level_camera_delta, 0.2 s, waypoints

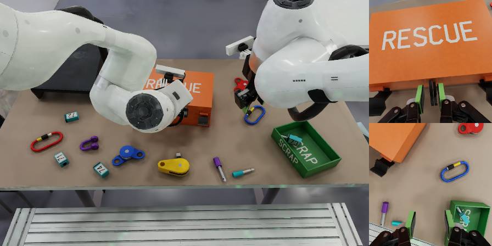R 200 551 559, 2 98 21, 87 -12 47, 46. L -41 626 603, 9 71 70, 99 0 -12, 22. Camera 713, 1 75 66, 100 -2 0

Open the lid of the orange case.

R506496499499497500499 L501504504500500500500
